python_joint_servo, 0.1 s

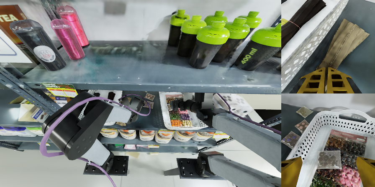R joints 5 67 29 0 -12 -8, 329 -165 120, 75 28 -60, 33 -94 -2, 85. L joints -29 93 31 1 -42 -49, 313 183 28, 64 41 -65, 53 -85 -2, 0. Camera -40 55 603, 66 3 -75, 3 -100 -1
right.servo_j([0.084, 1.169, 0.512, -0.001, -0.215, -0.132])
right.gripper.move(0.085)
left.servo_j([-0.508, 1.621, 0.541, 0.012, -0.728, -0.853])
left.gripper.move(0.000)

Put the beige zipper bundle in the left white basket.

right.gripper.move(0.084)
left.servo_j([-0.588, 1.662, 0.558, -0.026, -0.725, -0.937])
